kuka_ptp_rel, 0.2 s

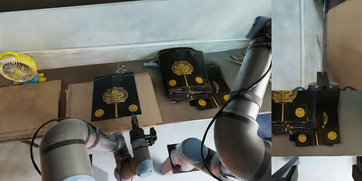R joints -126 -80 -86 -97 96 -36, 290 -654 431, 17 0 -98, 0 -100 0, 87. L joints -164 -109 -141 18 162 39, 227 -41 198, 96 6 -26, -26 -2 -97, 4. Camera -136 -37 1024, 53 -4 -85, -11 -99 -2

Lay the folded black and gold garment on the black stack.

R: GRIP(87.2)
L: PTP_REL {A1 4.87, A2 -2.38, A3 5.42, A4 6.28, A5 -3.45, A6 9.95}
L: GRIP(0.1)
